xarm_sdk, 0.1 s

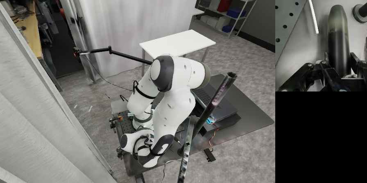R -47 225 11, -63 11 -77, -28 89 36, 41. Camera 184 469 957, -21 -64 -74, -95 31 0
arm.set_servo_cartesian([-47.5, 225.4, 11.5, 155.0, -32.1, -148.6])
arm.set_gripper_position(396)

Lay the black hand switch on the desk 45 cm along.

arm.set_servo_cartesian([-33.2, 236.6, 36.3, 156.5, -34.0, -146.7])
arm.set_gripper_position(1)
